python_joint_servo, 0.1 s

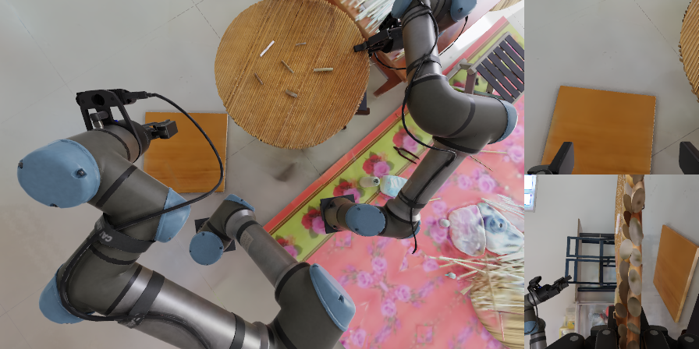R joints -106 -139 -52 -158 156 -82, 626 -355 382, -11 99 -9, 4 -8 -100, 16. L joints -47 -53 -111 -85 71 40, 375 337 553, 50 -1 -87, -2 -100 0, 88. Camera 177 122 1081, 6 -8 -99, -15 -99 7
right.servo_j([-1.847, -2.430, -0.914, -2.757, 2.723, -1.437])
right.gripper.move(0.016)
left.servo_j([-0.816, -0.920, -1.938, -1.475, 1.240, 0.704])
left.gripper.move(0.088)

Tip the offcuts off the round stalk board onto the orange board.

right.servo_j([-1.734, -2.484, -0.803, -2.732, 2.727, -1.378])
right.gripper.move(0.000)
